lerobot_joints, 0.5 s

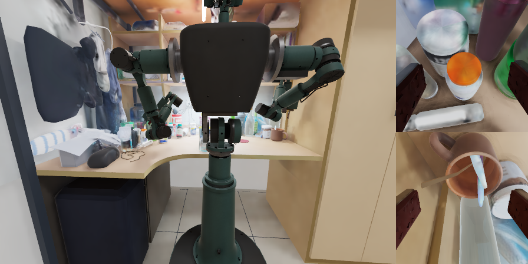R joints 148 -110 106 94 -40 -120 -6, 471 -484 194, 37 -14 -92, 34 94 -1, 61. L joints -90 -106 121 -123 72 116 -60, 367 484 150, 25 67 -69, 94 -34 2, 52. Camera -646 57 304, 98 6 -20, 6 -100 0
{"right_j1.pos": 148.4, "right_j2.pos": -110.1, "right_j3.pos": 106.3, "right_j4.pos": 94.2, "right_j5.pos": -39.8, "right_j6.pos": -120.2, "right_j7.pos": -6.3, "right_grip.pos": 71, "left_j1.pos": -90.0, "left_j2.pos": -106.1, "left_j3.pos": 121.2, "left_j4.pos": -123.1, "left_j5.pos": 71.7, "left_j6.pos": 116.1, "left_j7.pos": -59.7, "left_grip.pos": 60}

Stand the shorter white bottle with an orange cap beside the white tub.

{"right_j1.pos": 148.3, "right_j2.pos": -110.2, "right_j3.pos": 106.4, "right_j4.pos": 93.9, "right_j5.pos": -40.0, "right_j6.pos": -120.1, "right_j7.pos": -5.9, "right_grip.pos": 70, "left_j1.pos": -87.0, "left_j2.pos": -103.6, "left_j3.pos": 115.5, "left_j4.pos": -119.3, "left_j5.pos": 65.4, "left_j6.pos": 109.1, "left_j7.pos": -64.9, "left_grip.pos": 60}
